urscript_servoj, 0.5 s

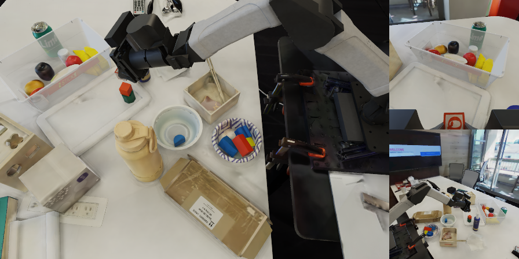R joints -9 149 107 14 6 3, 653 -115 157, 85 -23 -47, -26 -96 0, 25. Camera 424 341 723, 3 -45 -89, -100 -7 0
servoj([-0.1522, 2.6081, 1.8722, 0.2473, 0.0996, 0.0598])
rq_move(170)

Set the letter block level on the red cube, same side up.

servoj([-0.1594, 2.7031, 1.8929, 0.3738, 0.0919, 0.0316])
rq_move(255)
